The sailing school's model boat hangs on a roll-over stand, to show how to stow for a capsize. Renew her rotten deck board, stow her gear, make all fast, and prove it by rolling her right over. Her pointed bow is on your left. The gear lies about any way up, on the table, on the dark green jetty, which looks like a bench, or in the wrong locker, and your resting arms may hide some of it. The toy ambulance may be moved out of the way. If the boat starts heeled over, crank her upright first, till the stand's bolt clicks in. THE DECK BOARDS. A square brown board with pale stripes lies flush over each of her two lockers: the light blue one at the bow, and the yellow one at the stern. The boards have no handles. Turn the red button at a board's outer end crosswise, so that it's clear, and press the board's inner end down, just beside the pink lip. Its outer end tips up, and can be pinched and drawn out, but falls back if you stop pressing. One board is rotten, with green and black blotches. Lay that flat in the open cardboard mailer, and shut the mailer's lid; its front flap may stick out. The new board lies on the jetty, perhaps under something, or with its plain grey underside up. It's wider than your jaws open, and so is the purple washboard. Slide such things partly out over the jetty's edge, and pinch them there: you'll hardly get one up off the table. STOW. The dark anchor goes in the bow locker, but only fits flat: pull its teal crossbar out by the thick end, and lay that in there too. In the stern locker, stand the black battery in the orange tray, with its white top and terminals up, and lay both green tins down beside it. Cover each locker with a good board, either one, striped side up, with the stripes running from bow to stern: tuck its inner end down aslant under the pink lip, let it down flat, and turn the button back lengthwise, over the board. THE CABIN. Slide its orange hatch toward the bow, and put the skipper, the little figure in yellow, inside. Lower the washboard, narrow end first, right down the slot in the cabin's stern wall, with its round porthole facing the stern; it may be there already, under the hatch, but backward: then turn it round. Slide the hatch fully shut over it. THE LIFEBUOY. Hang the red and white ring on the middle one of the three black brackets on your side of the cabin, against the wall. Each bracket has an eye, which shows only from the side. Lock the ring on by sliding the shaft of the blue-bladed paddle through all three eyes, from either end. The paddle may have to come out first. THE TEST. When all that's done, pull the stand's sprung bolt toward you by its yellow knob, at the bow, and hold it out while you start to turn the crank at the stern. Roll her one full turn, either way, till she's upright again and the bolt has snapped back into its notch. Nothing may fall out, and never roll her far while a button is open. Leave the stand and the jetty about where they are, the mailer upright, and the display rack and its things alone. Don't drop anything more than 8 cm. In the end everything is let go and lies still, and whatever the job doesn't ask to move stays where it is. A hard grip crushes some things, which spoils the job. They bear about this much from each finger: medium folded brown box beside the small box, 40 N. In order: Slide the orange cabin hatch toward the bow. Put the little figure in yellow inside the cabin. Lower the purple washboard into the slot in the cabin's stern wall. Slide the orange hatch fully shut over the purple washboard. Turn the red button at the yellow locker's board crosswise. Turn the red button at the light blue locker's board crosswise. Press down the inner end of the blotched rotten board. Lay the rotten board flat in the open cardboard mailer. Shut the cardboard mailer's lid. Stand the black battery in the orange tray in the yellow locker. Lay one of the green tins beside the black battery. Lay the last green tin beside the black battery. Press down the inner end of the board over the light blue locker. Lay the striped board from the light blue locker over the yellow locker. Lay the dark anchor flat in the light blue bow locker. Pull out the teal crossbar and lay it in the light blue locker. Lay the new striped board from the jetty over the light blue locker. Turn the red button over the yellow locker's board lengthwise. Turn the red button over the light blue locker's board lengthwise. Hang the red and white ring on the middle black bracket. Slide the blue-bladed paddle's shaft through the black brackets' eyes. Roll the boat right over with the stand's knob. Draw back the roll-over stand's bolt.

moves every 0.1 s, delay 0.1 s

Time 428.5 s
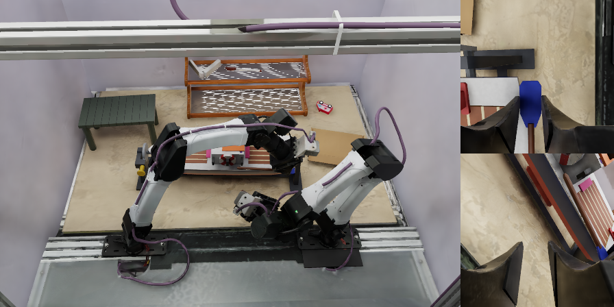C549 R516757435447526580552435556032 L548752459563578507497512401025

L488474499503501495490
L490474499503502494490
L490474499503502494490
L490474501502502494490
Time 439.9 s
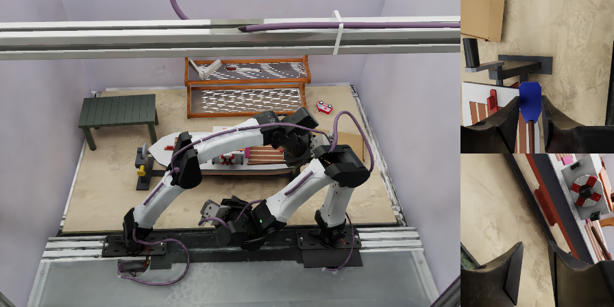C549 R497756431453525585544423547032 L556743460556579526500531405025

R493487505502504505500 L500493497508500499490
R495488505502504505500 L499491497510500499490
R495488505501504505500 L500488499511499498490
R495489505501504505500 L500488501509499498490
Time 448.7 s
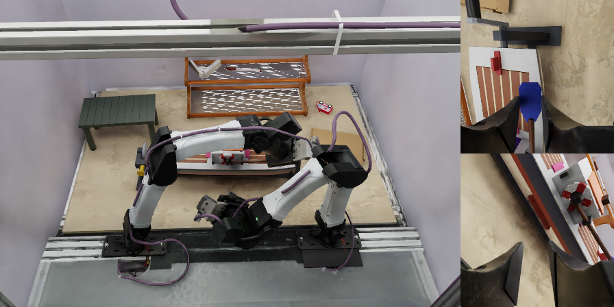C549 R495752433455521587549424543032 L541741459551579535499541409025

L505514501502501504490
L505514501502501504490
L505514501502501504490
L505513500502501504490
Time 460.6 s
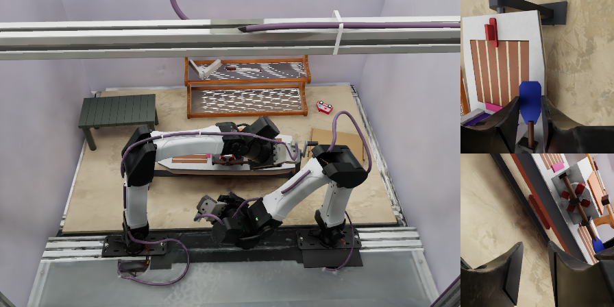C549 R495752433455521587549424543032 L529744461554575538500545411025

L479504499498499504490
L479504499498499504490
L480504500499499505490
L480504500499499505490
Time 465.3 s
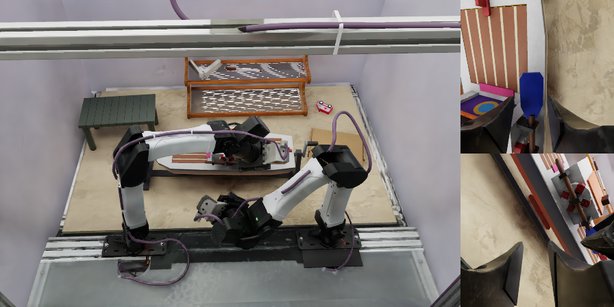C549 R495752433455521587549424543032 L519746462549579537500543410040

L507496499
L503497500
L502496501
L501495501
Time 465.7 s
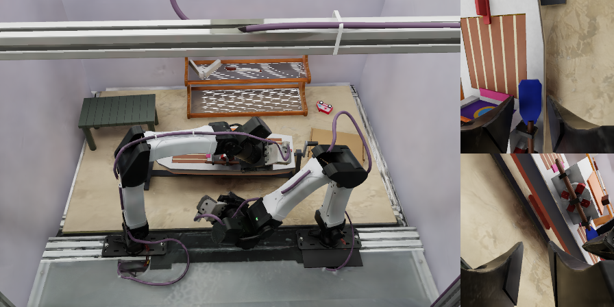C549 R495752433455521587549424543032 L521746461550578537500543410040

L500496501
hold
L498501499
L498501499
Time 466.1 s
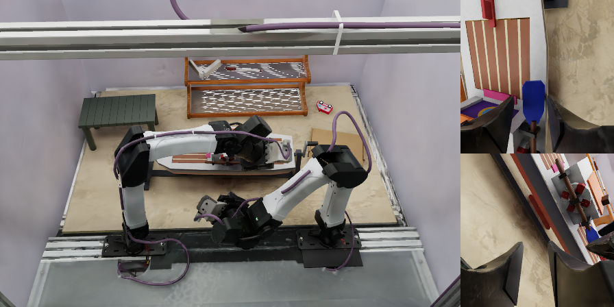C549 R495752433455521587549424543032 L522745461551577538500544410040

L498501499
L498501499
L498501500
L498501499
L498501499
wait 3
L498490495
L498480490
L499470486
L500463483
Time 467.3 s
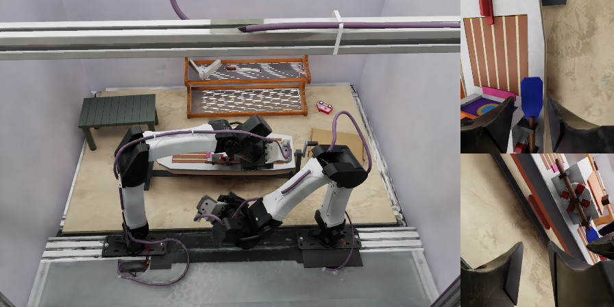C549 R495752433455521587549424543032 L521745461550578537500543410040

L495469488499493497510
L489477494496485497510
R501497501497505505513 L480486499495478496507
R502494502493509511513 L475488502494475495500
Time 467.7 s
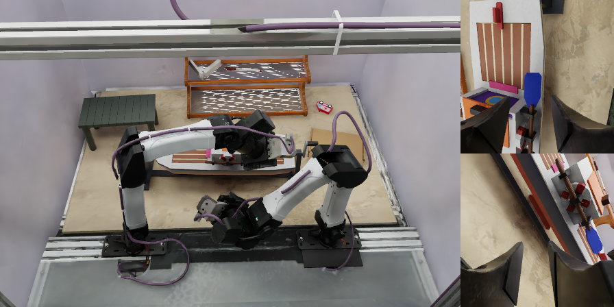C549 R495753433455521587549424543034 L522735457550577539506542409049

R503492503490514516510 L469491503494473494500
R507491505489516519500 L462490503494473493500
R513493510489518519500 L454491504495472492500
R519495513489519518500 L446496505495471493500
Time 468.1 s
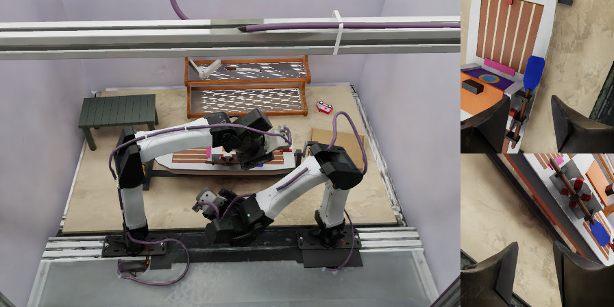C549 R494750432459523588561435545045 L517734456544578544525536410050

R521495513489519518500 L441504506494471495500
R520495512489518517500 L441509507494472496500
R518497509492514513500 L453510506496478497500
R518498509492513512500 L453511505496480497500
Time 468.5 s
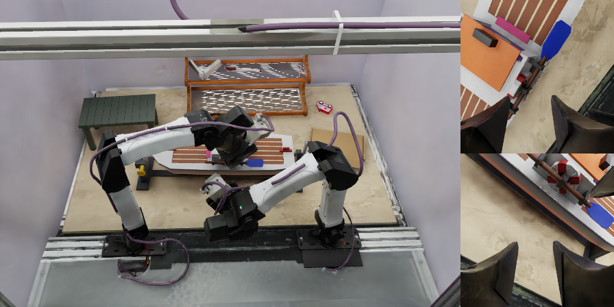C549 R498748435471527592580454539045 L501733457537578550552528419050

R518497509492513512500 L453510504496481497500
R516497509492512512500 L454511505496482498500
R516494510491513513500 L451510505496481498500
R517493510491513514500 L450512504496482497500
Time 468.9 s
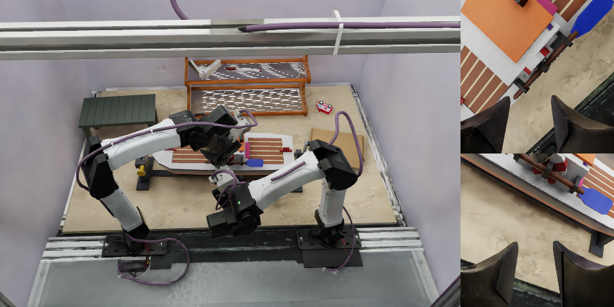C549 R502749437478531593588466532045 L489734459531579553566522428050

R517490510491513514500 L450515503496482498500
R518488510491513515500 L448515501496482498500
R519487510491513516500 L451514500495483498500
R519488510491512515500 L452516500495484498500
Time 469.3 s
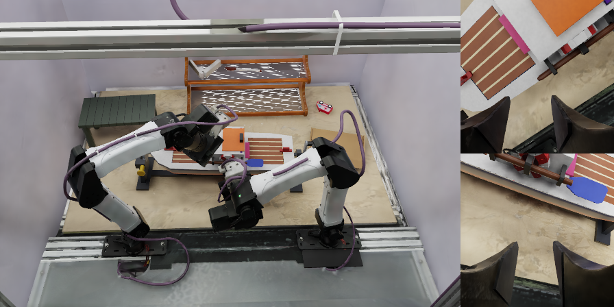C549 R506748439484536592595479524045 L475736461524579557579518441050

R521489511491512515500 L450518499494484498500
R523491511491512514500 L451519498493484498500
R524494511491512512500 L453518497493485498500
R527497512491512511500 L453518497493485497500
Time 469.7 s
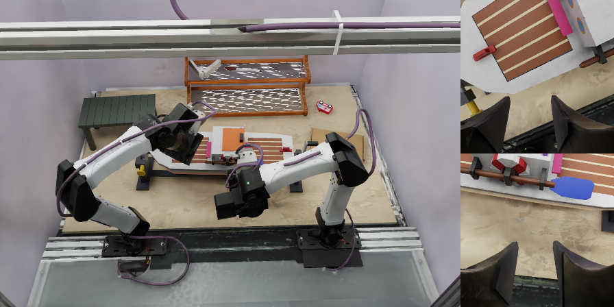C549 R509745442488541590599497514045 L460738462516580558589514457050

R528500512491512510500 L454519497493486497500
R528501511492512510500 L456519496493487497500
R528500511491512511500 L457518496493488498500
R528500511491512511500 L458518496492489497500
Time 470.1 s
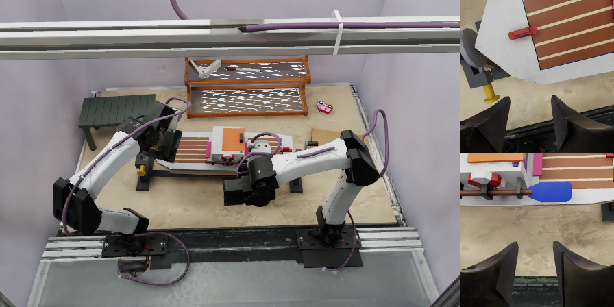C549 R515744445492547588599511503045 L446741464508581558597508476050

R527501510491511510500 L462518495493491498500
R527501511491512512500 L462518495492490497500
R527502511490512513500 L462517495492489497500
R523503510491510511500 L469515495493492497500
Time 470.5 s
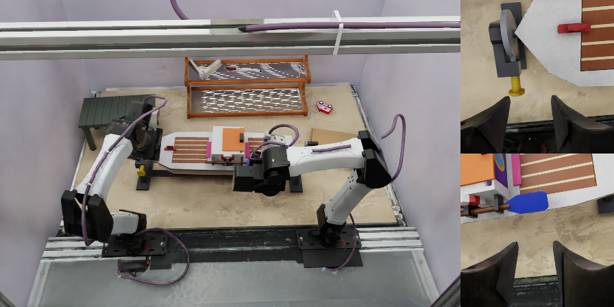C549 R522742449496553584597523490045 L432743464501584555600504494050

R524502510490511513500 L481514495494497498500
R525502511489512514500 L496513494495503499500
R530503513488514515500 L504513494495505499500
R531502514487514516500 L503513494495504499500
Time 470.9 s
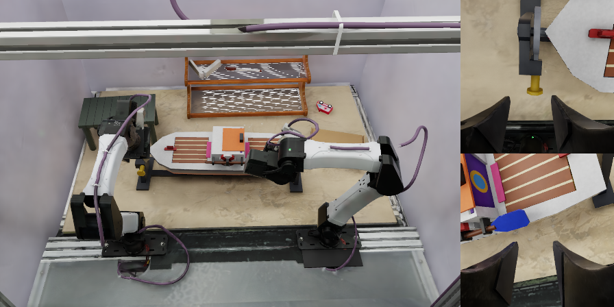C549 R530741453499560580590536474045 L425744465497584554600501503050

R530503513487512517500 L502513494495504500500
R528504512487511517500 L501513495495504500500
R526505511487509517500 L501511495496503500500
R522504511487508517500 L500506498
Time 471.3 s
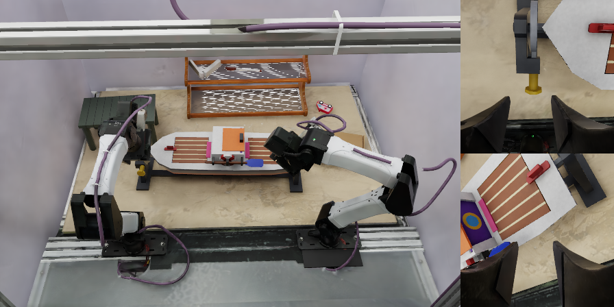C549 R542740459502568573574548453045 L426746464499586551600501500050

R520504511486507517500 L500502499
R518504511486506518500
R516503511487505519500
R514499511489505520500
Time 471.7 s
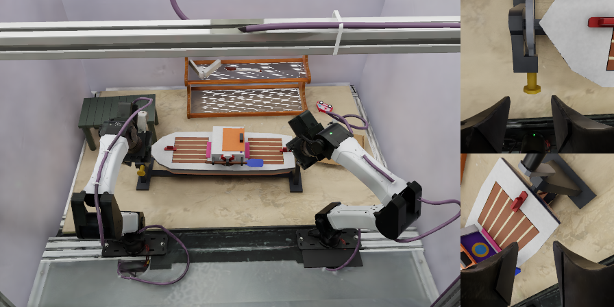C549 R553740465503577564554552434045 L426747463500587550600501498050

R512496512490504521500
R511493513491504522500
R511489515492505523500
R510488515493504523500
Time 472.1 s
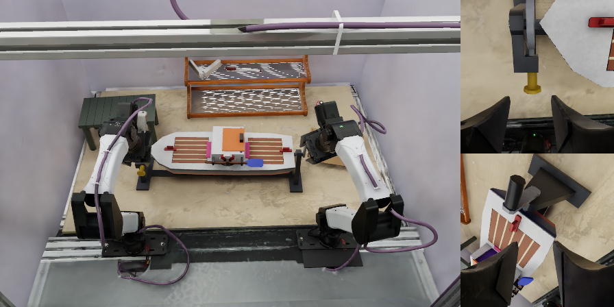C549 R562741468498584554532552421045 L426747463500587550600501498050

R502489509495500517500
R501489507496500516500
R500488505497500514500
R504488507498502514500
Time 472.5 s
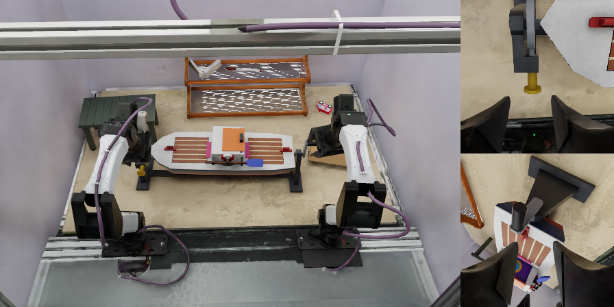C549 R566741472490588547518548414045 L426747463500587550600501498050

R504490506498502511500
R500491504499500510500
R500490504499500509500
R502490504499501509500
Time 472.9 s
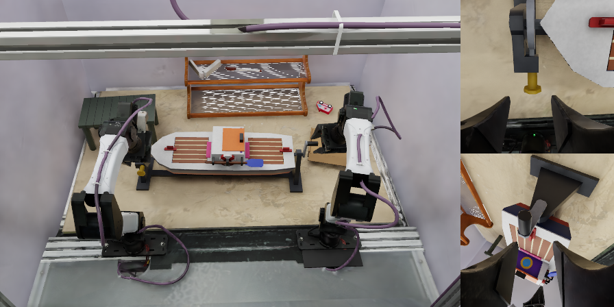C549 R569740474483588544507545411045 L426747463500587550600501498050

R503490505499502509500
R503491505499502509500
R501490504499501508500
R499491503500500506500
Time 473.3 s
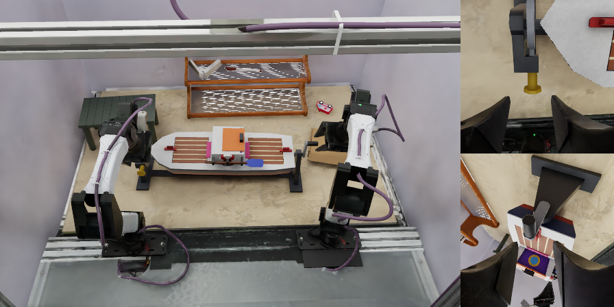C549 R571740476480589541499542409045 L426747463500587550600501498050

R497491502501499505500
R496492501502498504500
R497492501502498503500
R497492501503498503500
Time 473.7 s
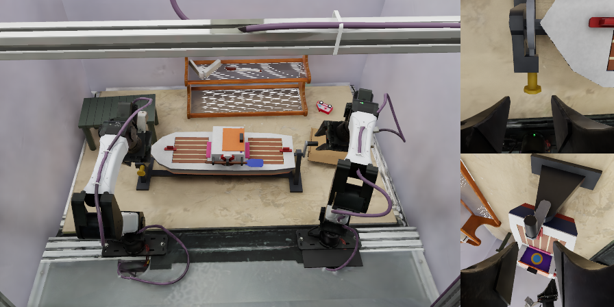C549 R572739476478589540498541409045 L426747463500587550600501498050

R497492501503498503500
R498493501502498502500
R498495501
R499497500
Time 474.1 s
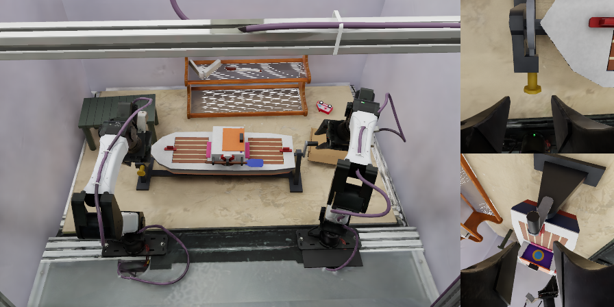C549 R571738476476588541497542409045 L426747463500587550600501498050

hold
hold
hold
hold
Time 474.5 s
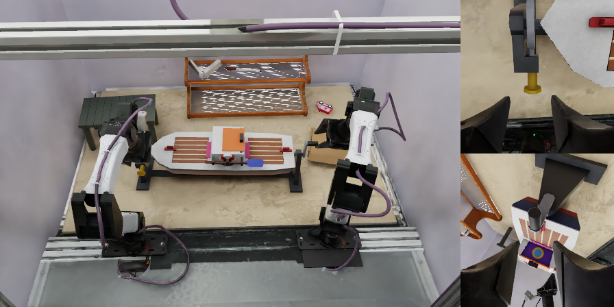C549 R571737476475587542498543410045 L426747463500587550600501498050

hold
R499508504 L501508500
R497514507 L501515501
R497514507 L501515501
R496519508500502500500 L501513504
R496519508 L501508507504500499500
R496520508 L502509507505500499500
